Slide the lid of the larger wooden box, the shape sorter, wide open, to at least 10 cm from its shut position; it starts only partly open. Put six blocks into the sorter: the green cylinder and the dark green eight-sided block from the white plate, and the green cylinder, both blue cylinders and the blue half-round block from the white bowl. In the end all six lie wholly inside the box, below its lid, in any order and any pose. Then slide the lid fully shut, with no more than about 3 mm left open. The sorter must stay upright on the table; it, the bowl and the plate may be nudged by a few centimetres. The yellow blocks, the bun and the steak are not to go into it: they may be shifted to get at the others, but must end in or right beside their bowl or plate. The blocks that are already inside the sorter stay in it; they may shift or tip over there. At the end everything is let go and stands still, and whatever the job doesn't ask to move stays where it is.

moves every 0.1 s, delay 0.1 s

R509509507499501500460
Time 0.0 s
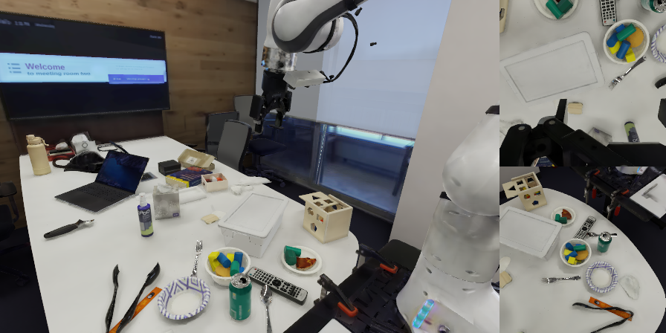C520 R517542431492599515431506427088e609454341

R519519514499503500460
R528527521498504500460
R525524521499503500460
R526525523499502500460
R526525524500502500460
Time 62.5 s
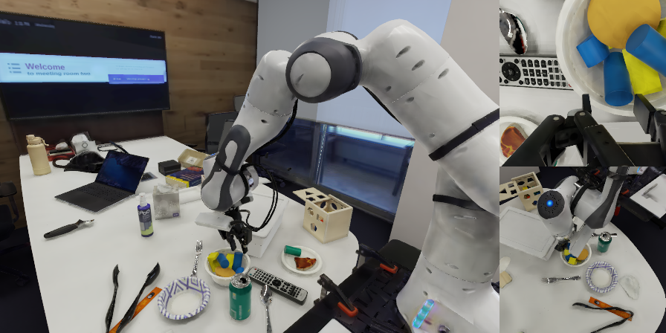C520 R498647431524597496420522556047e539497377

R493518501498501504500
R493515502498500504500
R492513502499500504500
R492511501499500505500
R491509501499500505500
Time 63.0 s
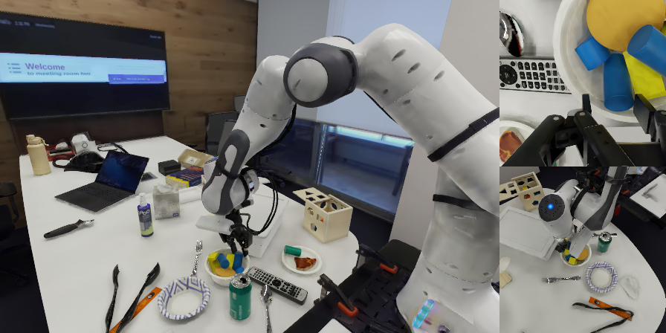C520 R499650431524597496420522556047e538499378

R492508501499500505500
R492508501498500504500
R494507501498500504500
R496506501
R498503501
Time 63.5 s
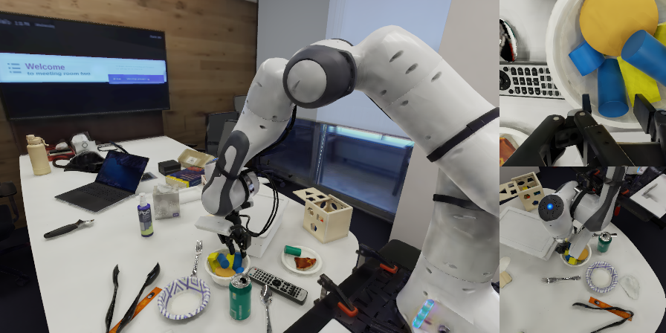C520 R497652431521598495420520556047e538500379

hold
hold
R499499499
hold
hold
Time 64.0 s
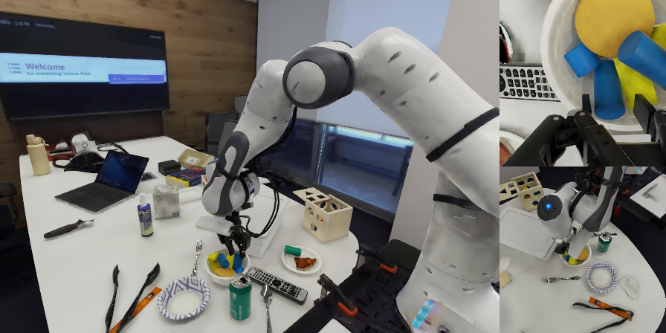C520 R497653432520598494419519556047e538500380

hold
R501499500500500499460
R501499500500500499460
R501499500500500499460
R501499500500500499466
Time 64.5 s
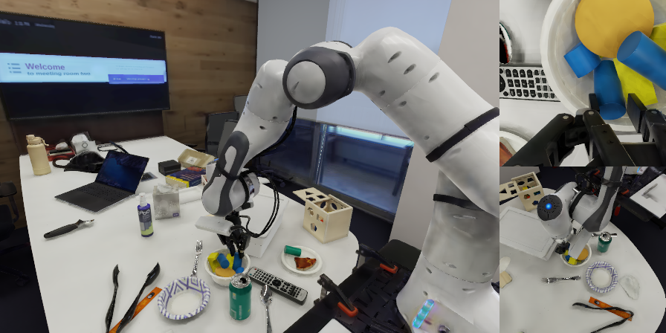C520 R497653432519598494419519556032e538500380

R501499500500500499471
R501499500500500499471
R501499500500500499471
hold
hold
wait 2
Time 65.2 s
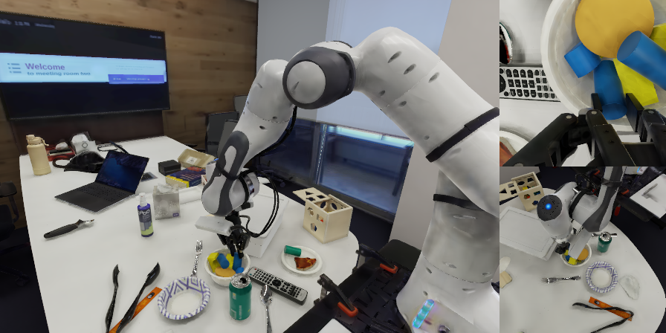C520 R497653431520598494419520556030e538500380

hold
hold
hold
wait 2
R508482502
R515464503
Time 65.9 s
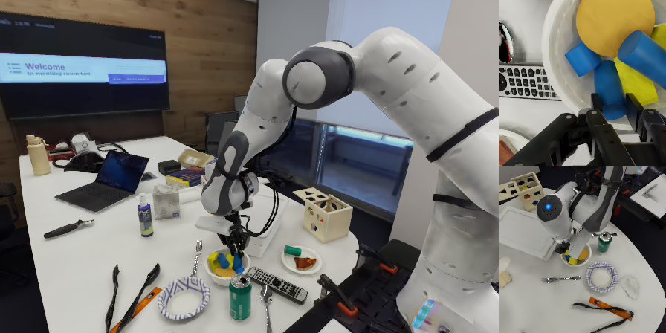C520 R497652432520598494419520556030e539499379

R516442503
R516424501
R517421499
R520426498
R530432504
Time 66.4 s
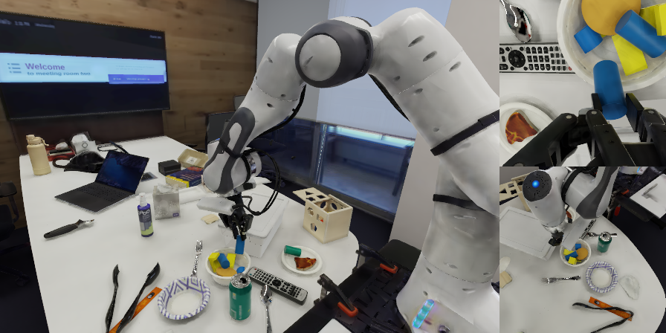C520 R499634436520598495420520557030e544489377

R539436511
R545448517500495501490
R546459519501491503490
R543470516501490504490
R543479517501487505490
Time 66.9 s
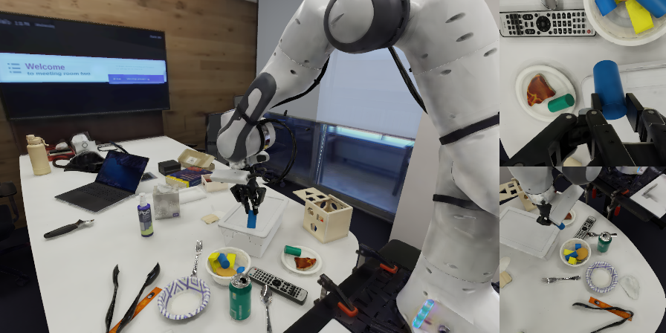C520 R510615443520598495419519555030e556476374

R542485520502486507490
R542488523503484508490
R544492525503485508490
R544494525503486507490
R543495525503487506490
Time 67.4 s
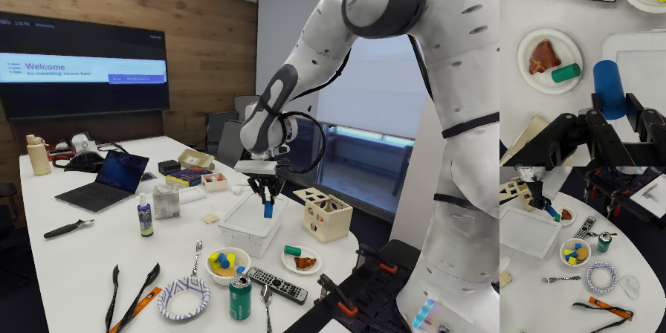C520 R525611452515599499411514543030e565471376

R531496517502490505490
R530497517503490505490
R530497519503490505490
R535498523503489506490
R528497517502491505490
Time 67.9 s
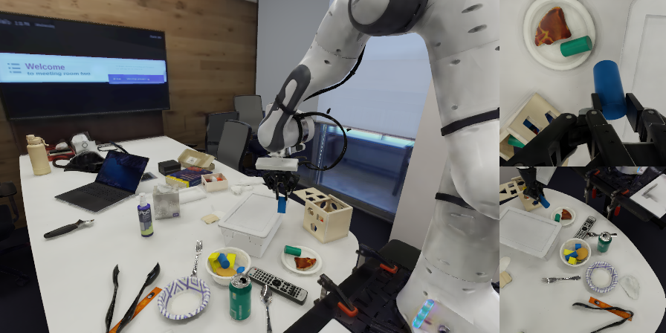C520 R537611461511599501406510533030e570469380

R529497518502491506490
R527497519502491507490
R530498522503490507490
R523498516503492506490
R525499517503492506490
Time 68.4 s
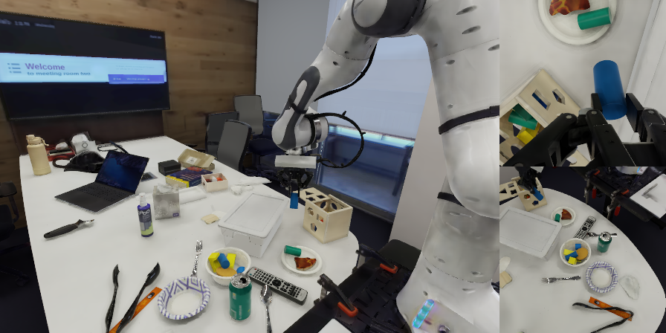C520 R550611470508600503403507524030e575469384

R525499519502491507490
R529500523502490507490
R523500519503492506490
R525499523503492506490
R524500525503492506490
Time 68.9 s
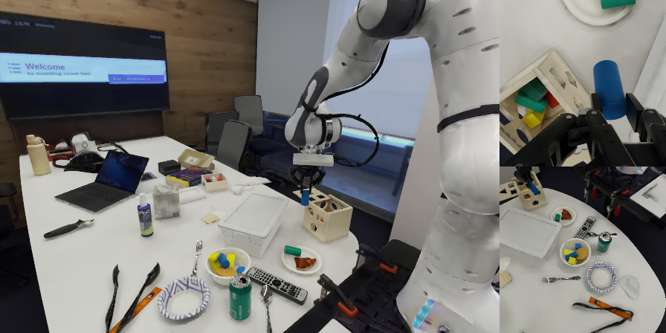C520 R562611477503600504401502515030e580469388

R528501530504491506490
R522501526504493505490
R525503528504492505490
R523504528503492505490
R524504529504491505490
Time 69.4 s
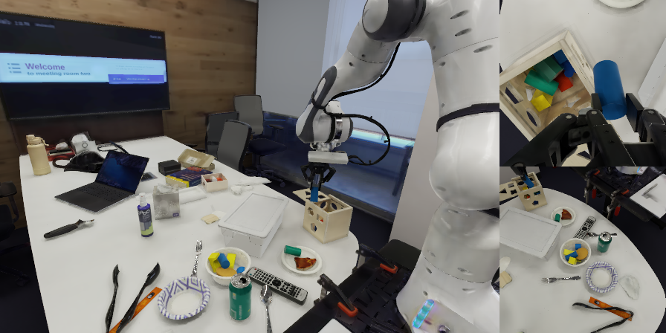C520 R573611484498600505400497507030e585470392

R523504528503492504490
R515503520503495503490
R510503517502495503490
R507502515502496503490
R507502514502496503490
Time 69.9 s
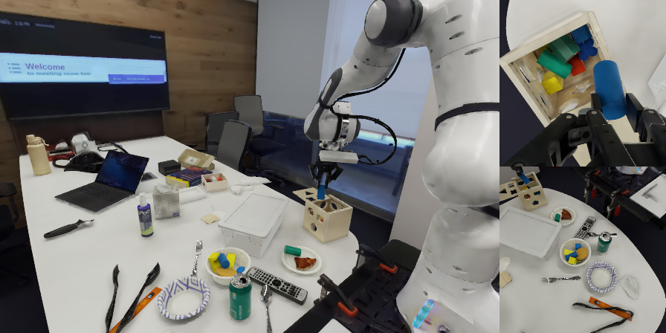C520 R581612491495600506400495500030e589473397

R508501513502496503490
R507501512501497503490
R506501511501497503490
R505501510501497503490
R505501510501497503490
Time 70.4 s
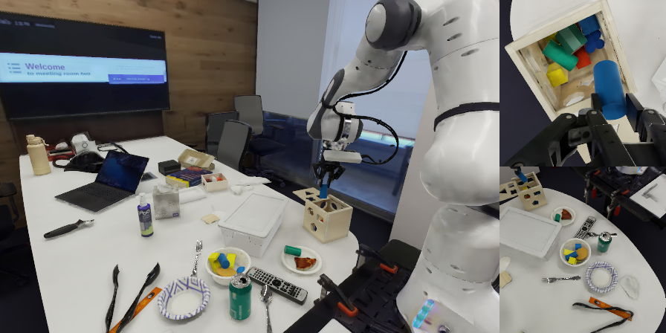C520 R585612494493600507400494497030e591474399

R504501509501497503490
R502500507501498503490
R500500506501498502490
R498500504
R498500504
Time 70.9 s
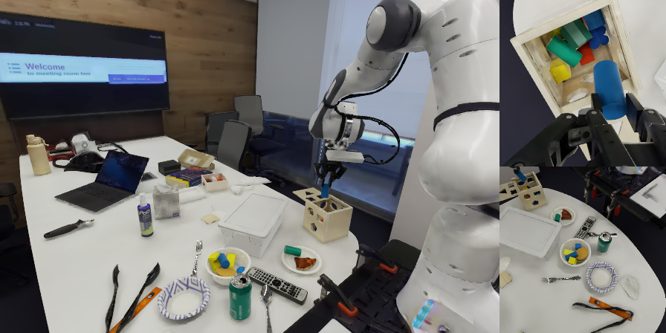C520 R586612496492599507400493495030e592474400

R498500503
R499500503
R499500503
R500500503
R500500502
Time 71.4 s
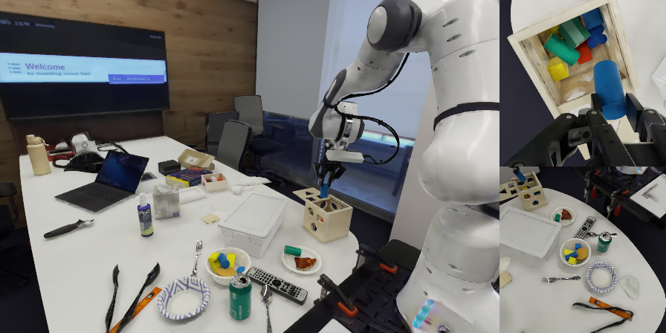C520 R586612496491599507401492494030e593474400

hold
hold
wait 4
R501515500
R501530500
R501536500
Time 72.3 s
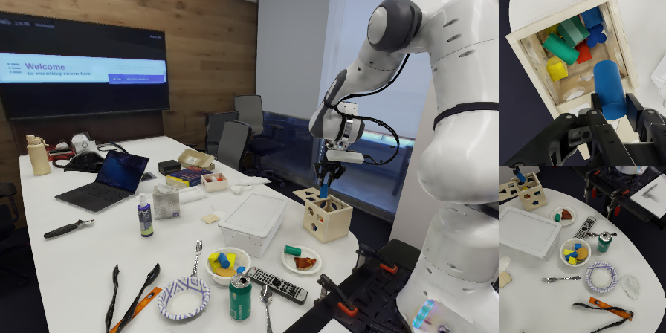C520 R586613497490599507401491494030e593475401

R501544501
R501544503
R501541504
R501528505
R501523505
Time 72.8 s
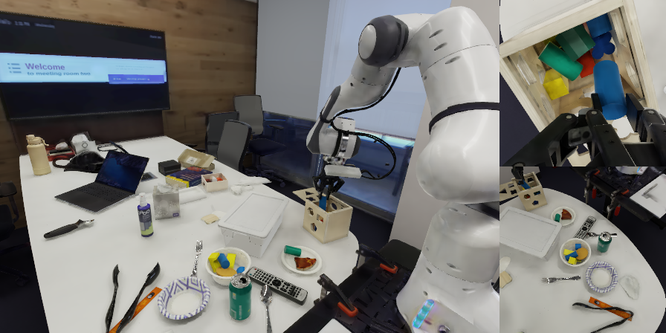C520 R586628495491599507401491494030e592482408

R500518505
R499516505
R500515504
R500514504
R500512504
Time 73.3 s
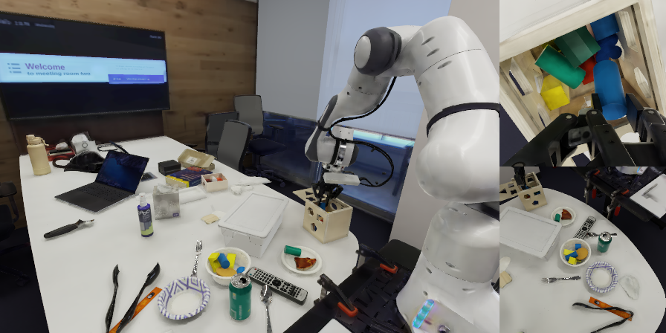C520 R586635496491599507401491494030e592487412

R500511503
R500510503
R500510503
R501507503
R501504503
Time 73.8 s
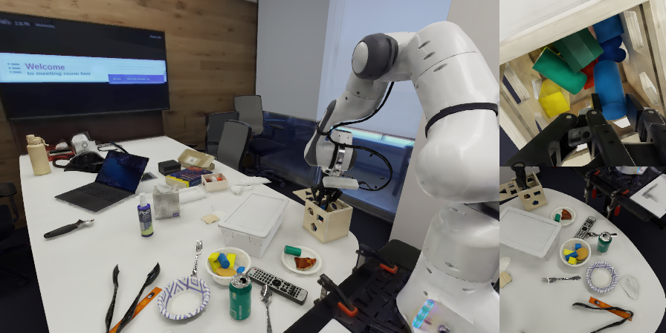C520 R586639496491599507401491494030e592490414

R501501503
R500500503
R500499502
hold
hold
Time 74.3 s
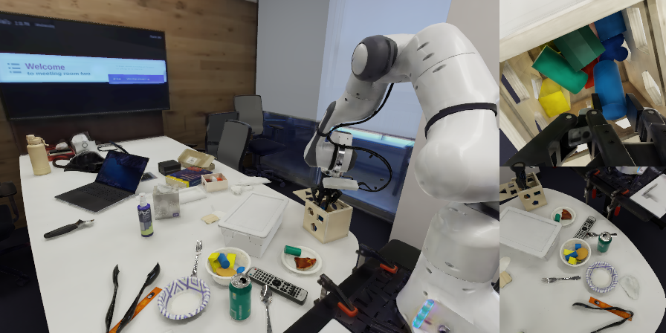C520 R586640497491599507401491494030e592491414

R500500500500500500514
R500500499500500500508
R500500499500500500508
hold
hold
